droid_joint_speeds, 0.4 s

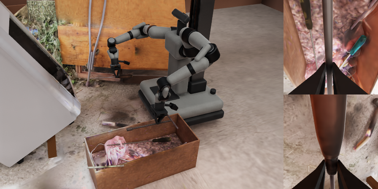R joints -6 75 -6 -112 -47 -72 -41, 348 -279 251, 2 35 -94, 10 93 35, 18. L joints -70 86 -83 -108 -79 -52 -21, 303 372 297, 11 9 -99, 4 99 10, 10. Camera 832 1478 1323, -30 -77 -56, -93 36 0

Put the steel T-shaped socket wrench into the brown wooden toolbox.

[0.00, 0.00, 0.00, 0.00, 0.00, 0.00, 0.00, 1.00, 0.49, -0.27, -0.07, 0.28, -0.24, 0.50, 0.06, 1.00]
